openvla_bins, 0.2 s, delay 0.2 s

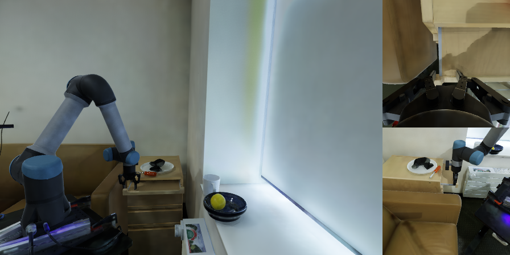R -393 386 1210, -1 99 12, 99 0 13, 56. Camera 527, 1 -99 -13

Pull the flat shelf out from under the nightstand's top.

129 129 120 128 128 128 167
